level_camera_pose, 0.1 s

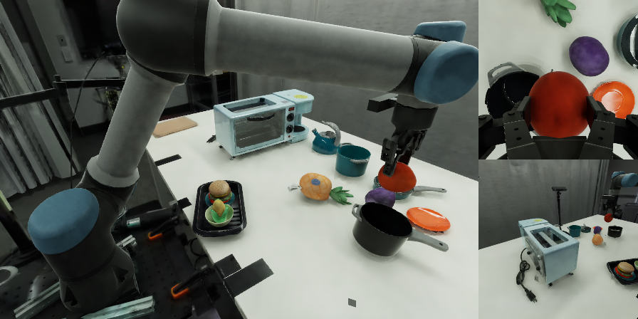R 368 317 489, 1 100 0, 86 0 51, 51. Camera 512, -2 50 87, 100 5 0
R592579372501600500586500551051

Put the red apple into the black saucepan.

R584580359500600500585500552028
